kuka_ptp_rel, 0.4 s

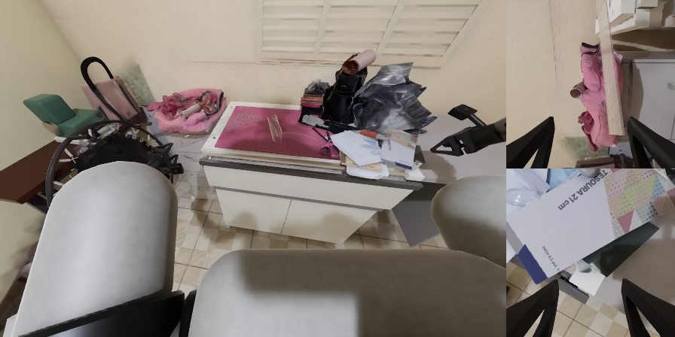R joints -3 73 26 -89 16 41 -66, 510 -595 122, 55 9 -83, 38 -92 14, 55. L joints -11 29 23 -61 -78 -51 19, 607 418 31, 95 -31 -1, -1 0 -100, 62. Torso joints 635. Base. Camera 66 63 475, 70 1 -72, 0 -100 -1

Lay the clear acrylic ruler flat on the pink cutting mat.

R: GRIP(54.7)
L: GRIP(61.9)
SET_base({forward 20.1, left -0.6, turn_left 1.51})
